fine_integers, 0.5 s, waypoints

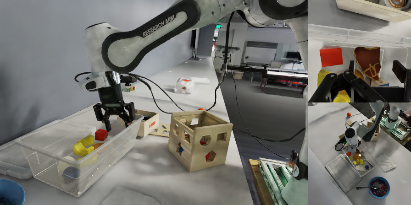R 628 38 62, -18 -12 -98, -98 1 18, 72. Camera 365 607 357, 23 -93 -29, -96 -26 8
62850,3779,6173,20700,-20673,-555,7226

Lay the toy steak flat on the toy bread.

62775,4286,1839,21222,-20538,-475,7218
